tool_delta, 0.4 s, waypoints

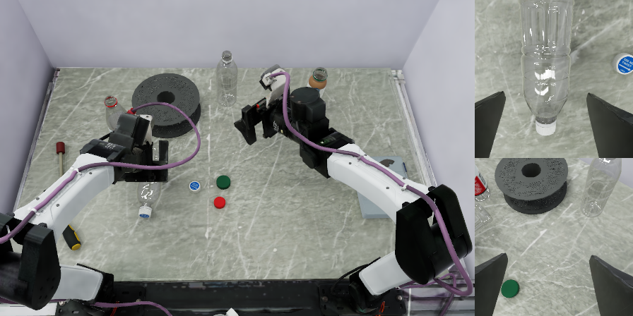R 51 730 567, -65 29 70, 74 2 67, 87. L -213 852 463, 4 87 50, 100 -4 -2, 87. Camera 948, 2 86 52, 100 -2 0

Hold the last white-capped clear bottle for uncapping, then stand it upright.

R495494483498493500501 L514497496498510501501
